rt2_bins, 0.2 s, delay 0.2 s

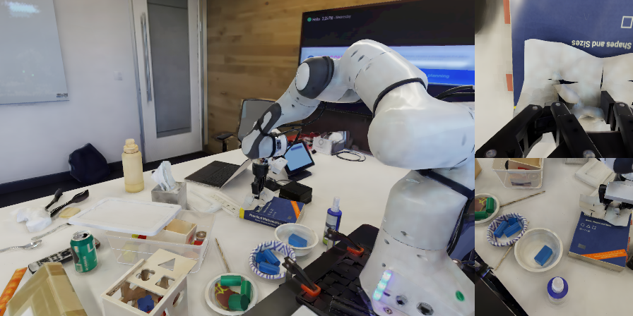R 641 -274 68, -2 0 -100, -41 91 1, 40. Camera -96 565 644, 68 -65 -34, -68 -73 3

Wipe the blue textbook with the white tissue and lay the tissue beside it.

0 132 130 128 129 128 129 255
